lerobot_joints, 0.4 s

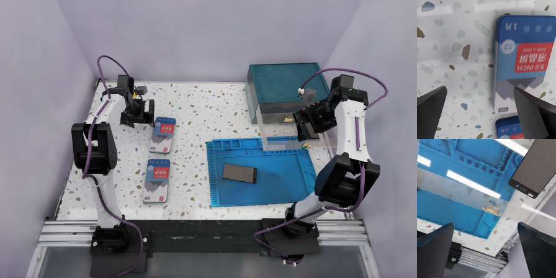R joints -21 91 89 -73 -15 -42, 294 -394 207, 33 15 -93, 39 -92 -1, 85. L joints -4 124 101 -47 9 2, 466 244 73, 33 -19 -92, -16 -98 15, 86. Camera -158 30 957, 51 -6 -86, -8 -100 2
{"right_j1.pos": -21.1, "right_j2.pos": 90.8, "right_j3.pos": 88.9, "right_j4.pos": -73.2, "right_j5.pos": -15.0, "right_j6.pos": -41.9, "right_grip.pos": 99, "left_j1.pos": -4.2, "left_j2.pos": 124.0, "left_j3.pos": 101.2, "left_j4.pos": -46.6, "left_j5.pos": 9.3, "left_j6.pos": 1.7, "left_grip.pos": 100}

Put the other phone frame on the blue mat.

{"right_j1.pos": -23.1, "right_j2.pos": 118.7, "right_j3.pos": 122.4, "right_j4.pos": -74.0, "right_j5.pos": -5.8, "right_j6.pos": -17.0, "right_grip.pos": 99, "left_j1.pos": -4.2, "left_j2.pos": 124.0, "left_j3.pos": 101.2, "left_j4.pos": -46.6, "left_j5.pos": 9.3, "left_j6.pos": 1.7, "left_grip.pos": 100}
